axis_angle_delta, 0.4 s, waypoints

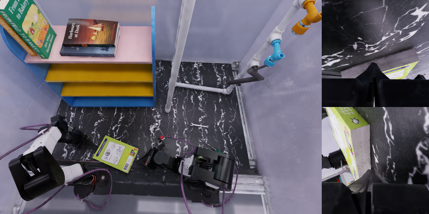R 84 58 16, 29 82 -50, -17 -47 -87, 0. L 154 301 24, 10 -36 -93, 86 -44 26, 0. Camera -28 -41 903, 44 0 -90, 4 -100 2

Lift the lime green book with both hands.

right position: -0.1 0.0 0.1; rotation: 0.04 -1.00 0.08 0.4
left position: 0.2 0.0 -0.1; rotation: 0.48 -0.66 -0.59 0.8
